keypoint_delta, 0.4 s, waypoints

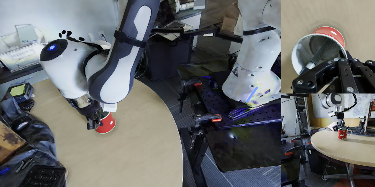R -214 497 354, -1 99 11, 9 11 -99, 5. Camera 579, -8 71 70, 99 11 0

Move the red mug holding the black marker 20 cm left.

R500513498501499501501498511
